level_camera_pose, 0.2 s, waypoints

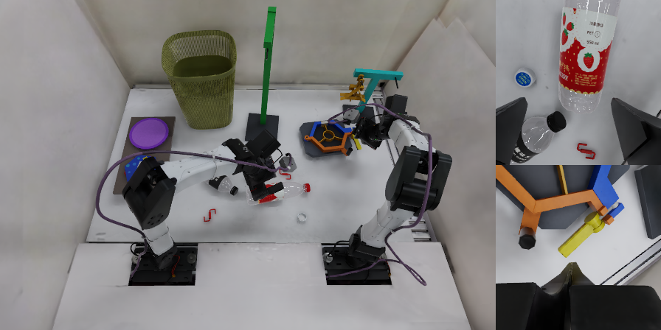R 426 850 591, -23 85 47, 49 -32 81, 0. L 39 845 415, 39 91 16, 30 4 -95, 90. Camera 943, 0 87 50, 100 0 0
R607713398477585547549468581000 L510711354539591516530504405090

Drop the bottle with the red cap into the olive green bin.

R607712398 L515712353542590509520501402090
